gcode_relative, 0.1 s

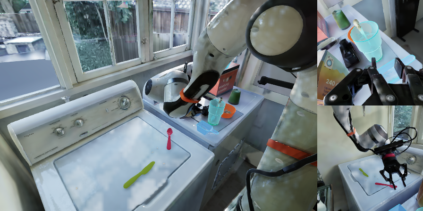R 422 -207 166, -20 -82 -54, -87 40 -29, 40. Camera 1 393 652, 66 -50 -56, -61 -80 0

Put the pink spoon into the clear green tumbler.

G91 G1 X0.8 Y14.3 Z-5.0 A3.5 B-4.5 C-6.3 S39.4
